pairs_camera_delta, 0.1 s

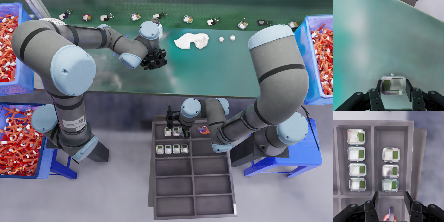R 92 86 1267, -2 33 95, -3 -95 32, 55. L -71 -239 1260, -2 25 97, -93 36 -11, 50. Camera 1134, 1 -32 -95

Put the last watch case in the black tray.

R: position x=+33 y=-45 z=-90 rotation rx=+0.0 ry=-0.2 rz=+0.1 grip=-1 | L: position x=+2 y=-4 z=-47 rotation rx=-0.1 ry=-0.1 rz=-1.9 grip=-16
